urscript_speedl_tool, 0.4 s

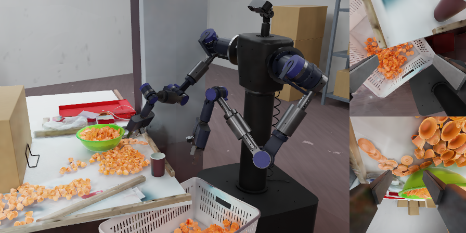R -245 818 1934, -43 82 39, -68 0 -74, 51. L 87 748 1506, -24 97 -1, -8 -1 100, 90. Camera 913, 0 34 94, 100 0 0

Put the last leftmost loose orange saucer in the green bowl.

speedl(in_tool([0.002, 0.000, 0.118, 0.01, 0.00, 0.02]), a=5) # right
rq_move(111) # right
speedl(in_tool([0.000, 0.000, 0.000, 0.00, 0.00, 0.00]), a=5) # left
rq_move(0) # left
